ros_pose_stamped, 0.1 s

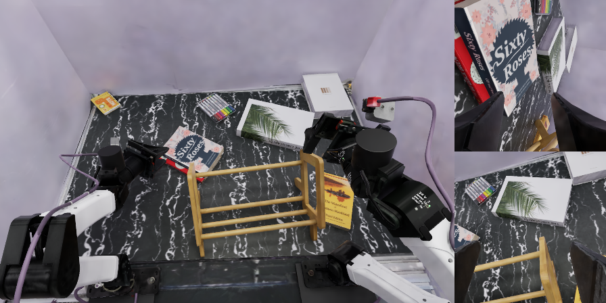R 249 -241 335, 97 -3 -24, -9 -97 -24, 93. L 355 206 119, 84 -37 -41, 30 -32 90, 49. Camera -119 4 830, 56 -1 -83, -4 -100 -2
right_pose: {position: {x: 0.2492, y: -0.2412, z: 0.3350}, orientation: {x: -0.780, y: 0.111, z: -0.613, w: 0.065}}
right_gripper: {position: 0.0928}
left_pose: {position: {x: 0.3547, y: 0.2065, z: 0.1186}, orientation: {x: 0.740, y: 0.397, z: 0.335, w: 0.427}}
left_gripper: {position: 0.0491}

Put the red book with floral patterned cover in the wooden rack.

left_pose: {position: {x: 0.3556, y: 0.1878, z: 0.1165}, orientation: {x: 0.716, y: 0.393, z: 0.306, w: 0.489}}
left_gripper: {position: 0.0483}
